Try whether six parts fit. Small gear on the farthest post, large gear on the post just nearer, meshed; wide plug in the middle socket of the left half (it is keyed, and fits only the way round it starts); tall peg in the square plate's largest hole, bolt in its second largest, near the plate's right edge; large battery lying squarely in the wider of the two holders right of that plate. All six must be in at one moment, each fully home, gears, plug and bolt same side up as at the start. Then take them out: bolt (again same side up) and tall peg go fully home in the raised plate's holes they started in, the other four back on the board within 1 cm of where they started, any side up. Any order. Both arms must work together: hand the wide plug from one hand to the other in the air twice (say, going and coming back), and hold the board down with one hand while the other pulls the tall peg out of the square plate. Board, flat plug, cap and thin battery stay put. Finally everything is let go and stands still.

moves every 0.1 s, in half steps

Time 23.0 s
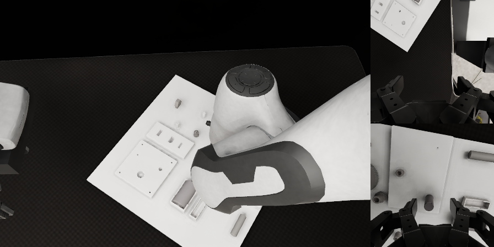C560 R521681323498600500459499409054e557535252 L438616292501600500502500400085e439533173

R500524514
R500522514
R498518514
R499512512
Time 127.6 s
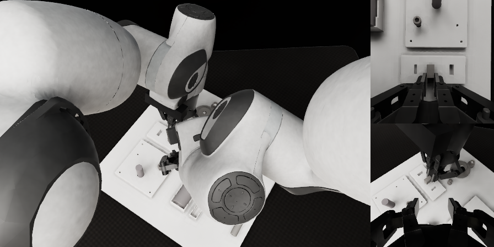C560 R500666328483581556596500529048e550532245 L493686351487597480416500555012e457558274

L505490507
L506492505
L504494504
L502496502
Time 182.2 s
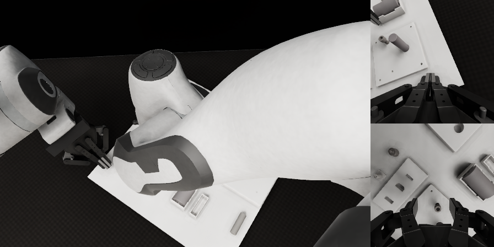C560 R488682332502600501515501401052e539543259 L452688330547584473423525441001e429547267

R480514484498512504500 L502522504
R485514486498508504500 L502522504
R489516491498506504500 L502522504
R491518493498504504500 L502522504
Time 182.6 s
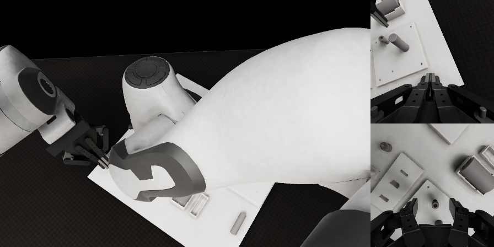C560 R486684330502600501512501401052e538544259 L452688330547584473423525441001e429547267

R491518493498504504500 L502522504
R491514495 L502522504
R491510495 L502522504
R492504497 L502522504
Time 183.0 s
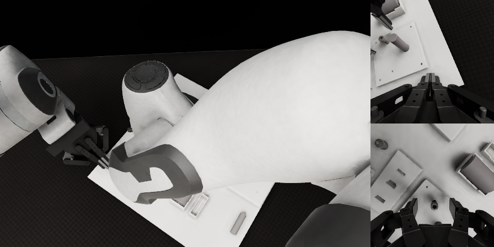C560 R485686330502600501512500401052e537545260 L452688330547584473423525441001e429547267

R494500497 L502522504
R494498497 L502522504
R494498495 L502522504
R496500496 L502522504
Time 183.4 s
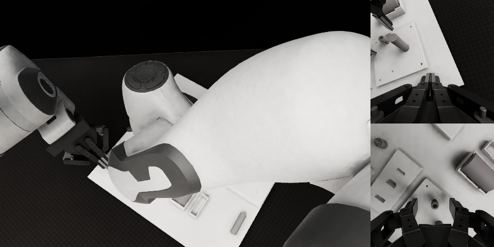C560 R485686330501600500510500401052e537545260 L452688330547584473423525441001e429547267

R498500496 L502522504
L502522504
L502522504
L502522504
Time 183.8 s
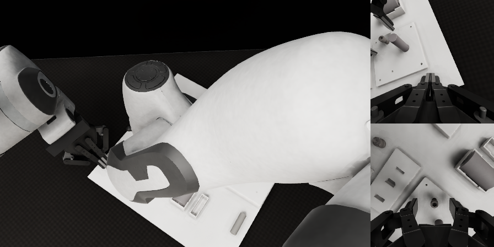C560 R484686330500600500509500400052e537545260 L452688330547584473423525441001e429547267

L502522504
R502500498500498500460 L502522504
R502500498500498500460 L502522504
R502500498500498500460 L502522504
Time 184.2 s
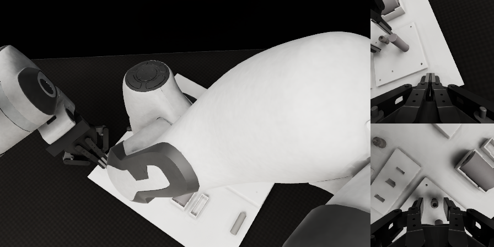C560 R484686330500600500510500400026e537545260 L452688330547584473423525441001e429547267

R500500498500498500466 L502522504
R500500498500500500481 L502522504
R500500498500500500488 L502522504
R502500498500500500488 L502522504
R502500498500500500488 L502522504
L502522504
L502522504
L502522504
L502522504
R500490498 L502522504
R500482498 L502522504
R502472498 L502522504
R502464498 L502522504
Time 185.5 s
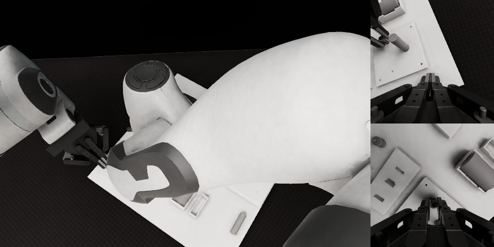C560 R484686329500600500510500401012e537545260 L452688330547584473423525441001e429547267

R502456498 L502522504
R502448498 L502522504
R518444500 L502522504
R536442500500502500490 L502522504
